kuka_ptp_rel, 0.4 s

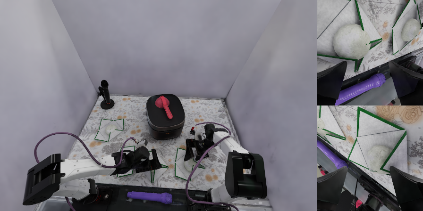R joints 0 92 54 -55 -35 -17, 216 -220 70, -4 56 -83, 26 -79 -55, 91. L joints -61 80 39 -11 -4 -70, 151 0 66, 37 -49 -79, 7 -83 55, 92. Camera -72 -45 850, 66 4 -75, 7 -100 1

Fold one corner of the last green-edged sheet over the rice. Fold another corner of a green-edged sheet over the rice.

R: PTP_REL {A1 -0.01, A2 1.12, A3 -0.54, A4 -1.00, A5 0.52, A6 -0.23}
R: GRIP(92.0)
L: PTP_REL {A1 -0.05, A2 0.54, A3 -0.84, A4 -0.86, A5 -0.27, A6 -0.10}
